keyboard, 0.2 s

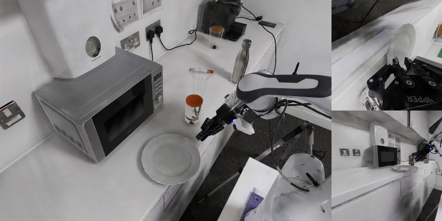R 138 680 533, -66 70 -26, -60 -71 -38, 26. Camera 769, 0 70 71, 100 1 0

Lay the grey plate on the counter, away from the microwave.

> d5 f15 w1 k4 e1 j6 x1
